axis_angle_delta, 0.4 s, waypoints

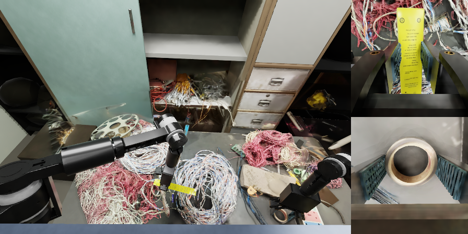R 325 -461 17, -10 4 -99, -37 -93 0, 60. L 429 48 89, 5 16 -99, 97 -24 1, 24. Base. Camera 107 -1 836, 71 0 -70, 0 -100 0

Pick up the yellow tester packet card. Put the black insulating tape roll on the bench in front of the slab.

right position: 0.1 0.0 -0.2; rotation: 0.08 -0.02 1.00 0.3; gripper: 7.6
left position: -0.9 -0.9 0.2; rotation: -0.03 0.00 1.00 16.2; gripper: 1.4
base: 0.0 0.0 0.0
